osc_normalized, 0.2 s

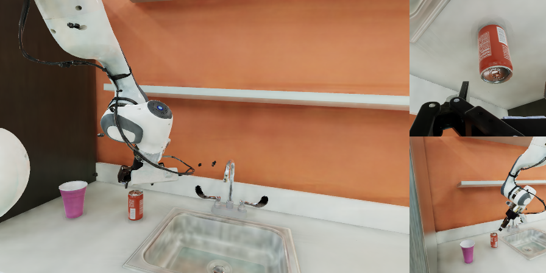R 543 57 154, 39 42 -82, -71 70 2, 87. Camera -95 -344 450, 96 25 -15, 26 -96 6

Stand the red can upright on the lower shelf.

[0.013, 0.015, -0.032, -0.003, 0.003, 0.005, -1.00]
